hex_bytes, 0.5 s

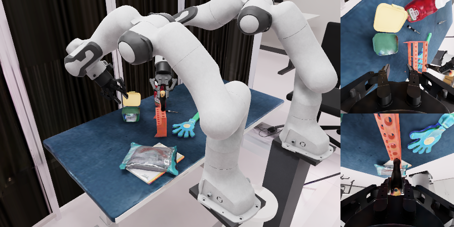R -36 551 1125, -2 63 -77, 100 0 -3, 26. L -237 586 1165, 59 80 -1, 80 -59 -2, 40. Camera 735, 0 50 87, 100 0 0

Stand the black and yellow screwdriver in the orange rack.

7FA7FB7FF8077FA80050B80080080080080080088C
